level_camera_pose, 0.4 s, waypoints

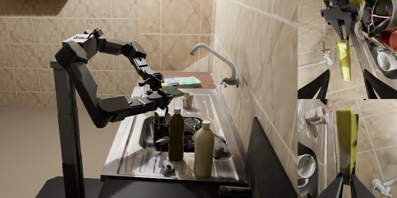R 127 611 1719, 72 1 70, 16 -98 -14, 11. L 80 591 1835, 52 17 -84, -1 98 19, 58. Camera 789, 0 34 94, 100 0 0
R532653680572501570516402486011 L520648709552517416499598519058

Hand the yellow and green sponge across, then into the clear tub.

R532653680572501570516402486000 L522648707545521413489598517060
